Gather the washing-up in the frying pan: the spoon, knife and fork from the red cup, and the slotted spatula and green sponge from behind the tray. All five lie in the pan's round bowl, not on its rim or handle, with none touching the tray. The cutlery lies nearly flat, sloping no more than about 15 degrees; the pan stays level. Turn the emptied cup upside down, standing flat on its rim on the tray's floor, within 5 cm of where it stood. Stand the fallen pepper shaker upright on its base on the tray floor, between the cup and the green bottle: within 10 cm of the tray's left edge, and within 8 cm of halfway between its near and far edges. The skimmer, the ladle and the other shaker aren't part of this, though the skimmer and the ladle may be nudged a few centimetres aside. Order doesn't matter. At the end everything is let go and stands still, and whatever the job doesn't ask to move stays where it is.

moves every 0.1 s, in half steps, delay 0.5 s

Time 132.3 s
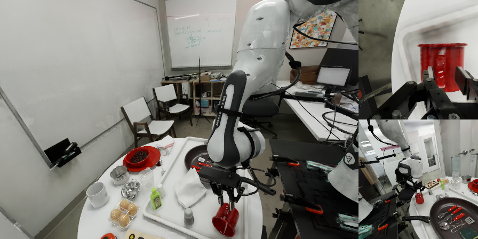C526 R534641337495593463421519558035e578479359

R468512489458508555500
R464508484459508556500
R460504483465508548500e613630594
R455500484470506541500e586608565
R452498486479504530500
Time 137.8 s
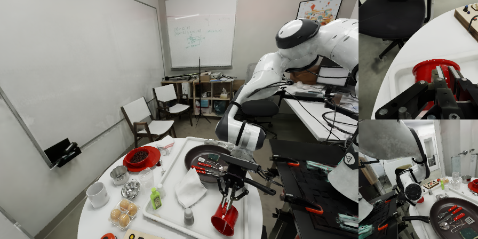C526 R532639334455559432419505558013e608504400

R475504496553482436490
R483516499558484445490
R490530501560484450490
R497540503566484459490
R500548503571482465490
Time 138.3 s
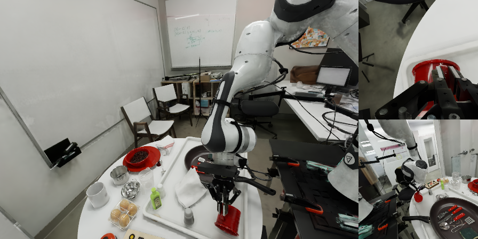C526 R527639328500586449420530552013e579483364

R500558506575482472490
R497566506578482475490
R494574511582486483490
R489578521584488491490
R486580526578490497490
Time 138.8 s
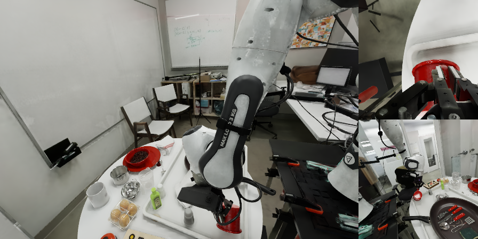C526 R526641323530595488422532554013e569482327

R483578529572492499490
R480568532552494501490e505622395
R474556534535494500490e503602429
R474542534521496500490
R479530530513500499490
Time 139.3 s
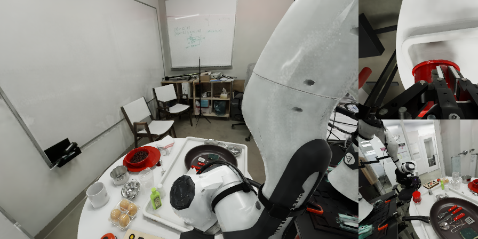C526 R529651319538587533420512559013e568493299

R482520525507502499490
R486514521506502500490
R489512515
R492512515
R494512514
